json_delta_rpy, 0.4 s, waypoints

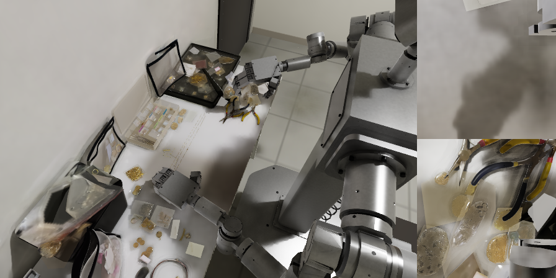R 362 -267 125, 6 -1 -100, -100 0 -6, 89, tips -59 -44 148, -87 -146 147, -62 -165 144, -6 -90 63. L 487 232 23, -5 -30 -95, 97 20 -12, 80, tips -59 69 138, -74 155 130, -57 190 129, -11 105 33. Camera 212 605 954, 23 -54 -81, -92 -39 0

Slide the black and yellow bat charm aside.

{"right": {"position": {"x": -2.1, "y": 0.9, "z": -3.5}, "rotation": {"roll": -0.2, "pitch": 0.6, "yaw": -0.1}, "grip": 0.73, "thumb": {"thumb_x": 0.1, "thumb_y": -0.6, "thumb_z": -0.2}, "index": {"index_x": 0.7, "index_y": 1.1, "index_z": -0.2}, "middle": {"middle_x": 0.7, "middle_y": 1.2, "middle_z": -0.1}, "ring": {"ring_x": 0.1, "ring_y": -0.2, "ring_z": 0.6}}, "left": {"position": {"x": 19.6, "y": 4.6, "z": 1.1}, "rotation": {"roll": 0.7, "pitch": 1.0, "yaw": -0.7}, "grip": 0.63, "thumb": {"thumb_x": 0.4, "thumb_y": 0.4, "thumb_z": -0.3}, "index": {"index_x": 0.3, "index_y": -0.6, "index_z": -0.1}, "middle": {"middle_x": 1.7, "middle_y": -3.2, "middle_z": 0.4}, "ring": {"ring_x": -0.2, "ring_y": 0.0, "ring_z": -0.6}}}
